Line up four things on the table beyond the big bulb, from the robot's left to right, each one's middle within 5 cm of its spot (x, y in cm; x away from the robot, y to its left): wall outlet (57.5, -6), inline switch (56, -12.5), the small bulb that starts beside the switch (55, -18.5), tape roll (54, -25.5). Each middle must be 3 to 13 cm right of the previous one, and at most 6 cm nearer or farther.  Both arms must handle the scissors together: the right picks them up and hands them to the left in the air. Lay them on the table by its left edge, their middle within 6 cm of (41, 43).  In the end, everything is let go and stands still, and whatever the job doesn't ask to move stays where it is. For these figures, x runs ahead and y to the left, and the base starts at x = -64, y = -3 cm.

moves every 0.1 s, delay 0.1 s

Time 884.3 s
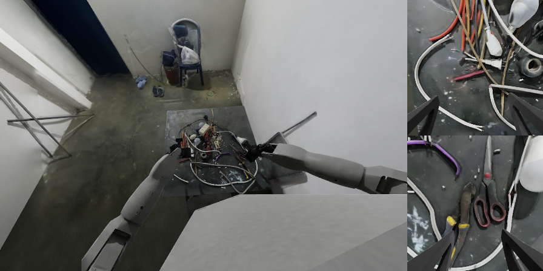C563 R577708317481597517570501571060e661603248 L459700315498597524599500510089e419640201 E483563

B520498508
B520498508
B520498508
B521498508
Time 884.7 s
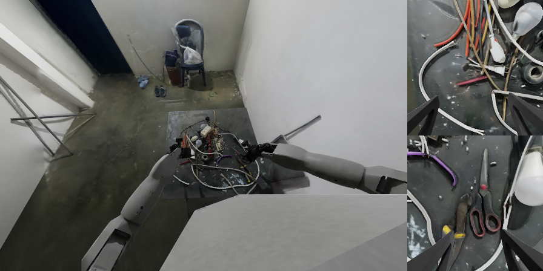C563 R576704319481597517571501570060e659598249 L458695319498597525600500509089e416635206 E483563

B516498506
B511499504
B506500502
hold
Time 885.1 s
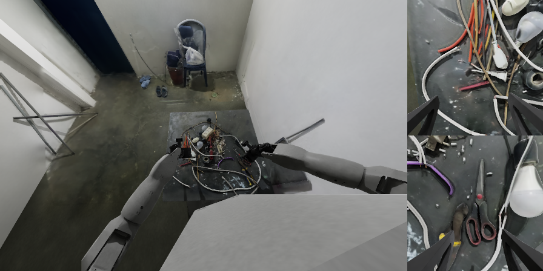C563 R578707315481597517571501570060e662602245 L461699315498597525600500509089e419639201 E483563

hold
hold
R498504502
R497508504
R496516508
